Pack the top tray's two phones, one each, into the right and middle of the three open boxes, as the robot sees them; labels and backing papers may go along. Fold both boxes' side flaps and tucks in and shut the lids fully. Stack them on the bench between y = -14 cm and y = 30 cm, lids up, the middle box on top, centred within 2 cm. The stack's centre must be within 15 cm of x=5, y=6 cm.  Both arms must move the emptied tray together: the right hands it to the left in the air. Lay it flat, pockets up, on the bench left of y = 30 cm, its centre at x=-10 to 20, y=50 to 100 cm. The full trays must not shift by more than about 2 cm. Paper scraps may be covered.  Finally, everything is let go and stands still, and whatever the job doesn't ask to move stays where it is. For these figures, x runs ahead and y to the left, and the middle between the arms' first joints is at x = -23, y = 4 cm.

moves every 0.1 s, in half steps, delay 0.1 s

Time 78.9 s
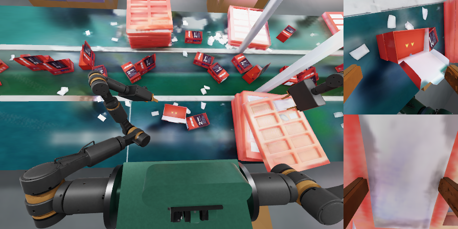C572 R678668325500600501522501402060e690572252 L482659322564577503575439474072e457667281

R500504500
R500504500500502500460
R500502500500502500460
R500500500500500500460
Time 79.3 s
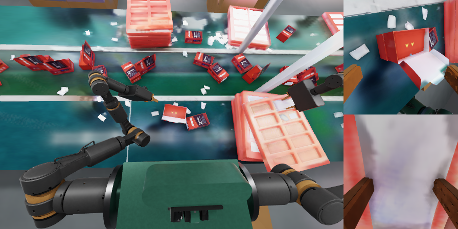C572 R678669325500600501521501402047e690572252 L482659322564577503575439474072e457667281

R500500500500500500460
R500500500500500500460
R498500499500500500460
R500488500
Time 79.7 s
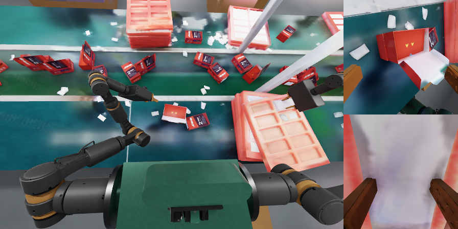C572 R678669325500600501521501402044e690572252 L482659322564577503575439474072e457667281

R500476500
R500482500
R499482502
R500476500
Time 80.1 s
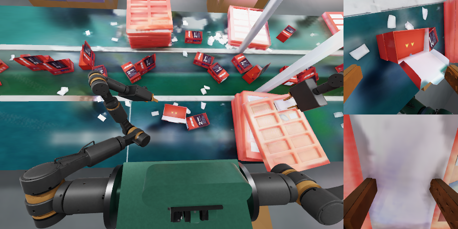C572 R678666324500600500521500402044e690571251 L482659322564577503575439474072e457667281

R499484502
R499482502
R500474500
R501484503
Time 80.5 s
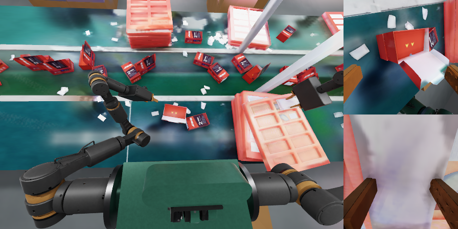C572 R678661324500600500521500402044e690571251 L482659322564577503575439474072e457667281

R501496503
hold
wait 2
R468496501497498501490e491490511
R393490500492492502490e464464541
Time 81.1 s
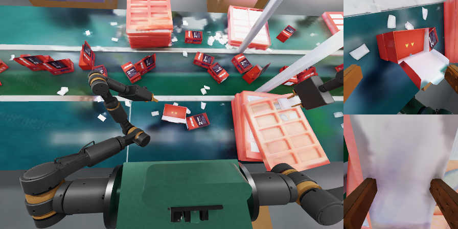C572 R677660325500600500521500402044e688569252 L482659322564577503575439474072e457667281

R322488485486488500490e433438566
R306492453479488496490e412426574
R341498433479492491490e410432561
R406500446487496491490e437456535
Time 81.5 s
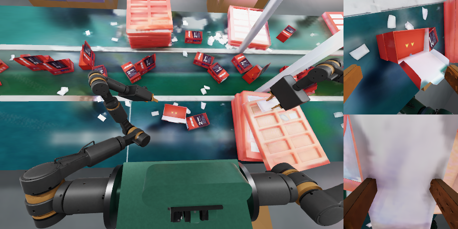C572 R642658318501599488527488404044e676558263 L482659322564577503575439474072e457667281

R468500477493496496490e474484514
R495500497
hold
hold
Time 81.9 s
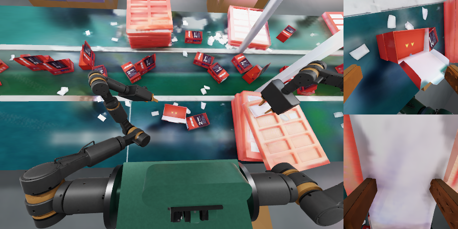C572 R634658313504599483528483406044e668553268 L482659322564577503575439474072e457667281

hold
R498500503e496498502
R484498514501504498490e481492514
R465496528502510494490e459484530
R448496540503512492490e436480547
R428496549503514492490e416478555
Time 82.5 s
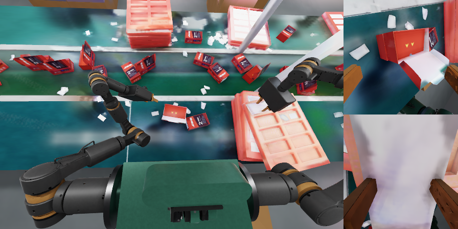C572 R628658317506598484523483404044e661551272 L482659322564577503575439474072e457667281

R407498554503516492490e396480561
R386504557505516492490e379484562
R364510552507516493490e364490559
R344516542508516495490e353498550
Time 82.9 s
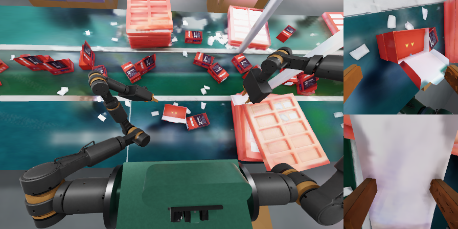C572 R606658328509599486508485401044e638548285 L482659322564577503575439474072e457667281

R328524529507514497490e345508540
R317532515507512500490e343518529
R311538497506512502490e346526517
R312540478502512504490e355532504
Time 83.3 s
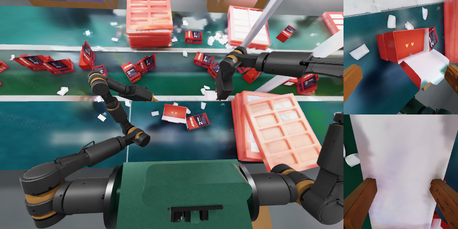C572 R568664334508599490495490401044e606550293 L482659322564577503575439474072e457667281

R320540462503510507490e367534492
R335538450502508508490e382532483
R357534445498506506490e399532480
R384530447500504504490e419530478
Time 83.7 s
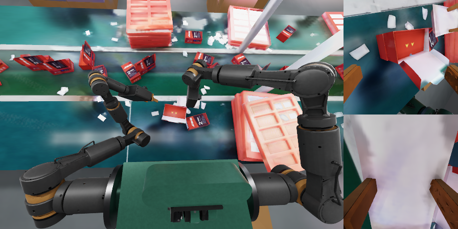C572 R530672325501600491487491401044e579557291 L482659322564577503575439474072e457667281

R416522457500502504490e443520482
R453512474e467512488
R483504489e489504495
hold
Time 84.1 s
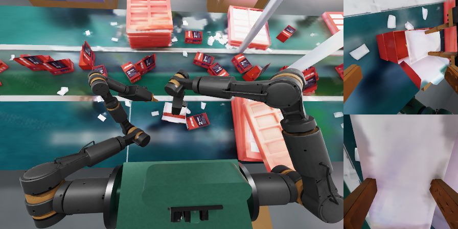C572 R515676317499600490486490402044e567561288 L482659322564577503575439474072e457667281

hold
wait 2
R500512500
R500524500
R500520500e515518524
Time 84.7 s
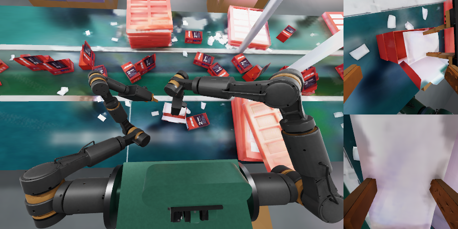C572 R514677317498599490486490402044e567562289 L482659322564577503575439474072e457667281

R500520500e518520528
R499526497
R501520498
R500518500
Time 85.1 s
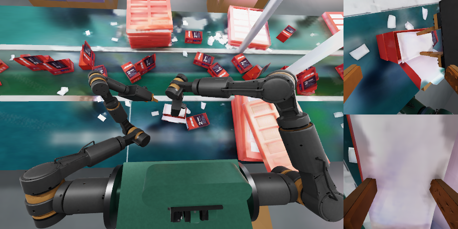C572 R514682317498599490486490402044e569565293 L482659322564577503575439474072e457667281

R500524500
R500518500e506514513
R500510500e507510512
R499508497
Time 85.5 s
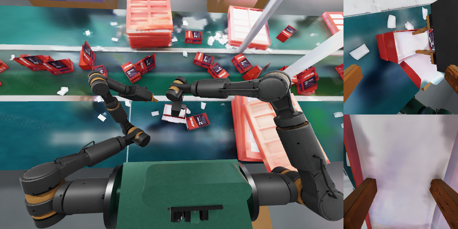C572 R515686318499600490486490402044e569568294 L482659322564577503575439474072e457667281

R500506500
R500504500500502500514
R500504500499502502509
R500490500500500500506
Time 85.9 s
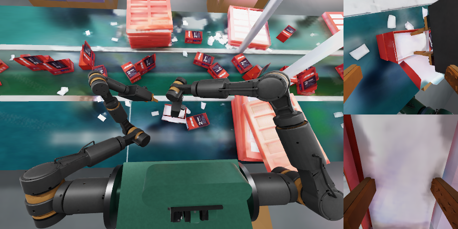C572 R514687317498599490485490402051e569568295 L482659322564577503575439474072e457667281

R500476500
R500482500
R500482500
R500476500
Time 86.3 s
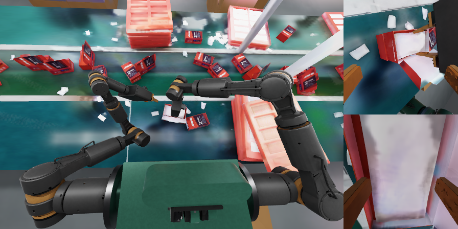C572 R515684318498600490485490402054e569567294 L482659322564577503575439474072e457667281

R499484502
R499482502500500500492
R500474500499500502492
R500484500
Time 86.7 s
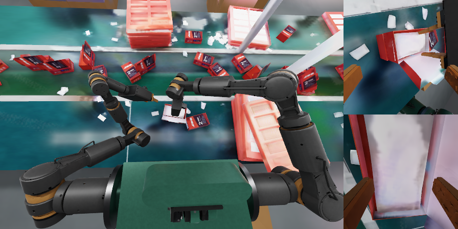C572 R515679317498599490484490402048e570564293 L482659322564577503575439474072e457667281

R500484500500500500493
R500476500500500500493
R499482502
R499482502500500500493
